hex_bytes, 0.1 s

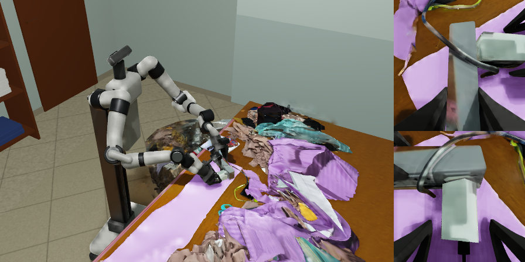R 94 1182 1333, 66 68 31, 42 0 -91, 63. L 132 1159 1424, 31 71 -64, -90 0 -43, 30. Camera 1207, 0 56 83, 100 0 0

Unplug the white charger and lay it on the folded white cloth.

7FE80480A7F68057FDBDE8057FC800800800800FFF
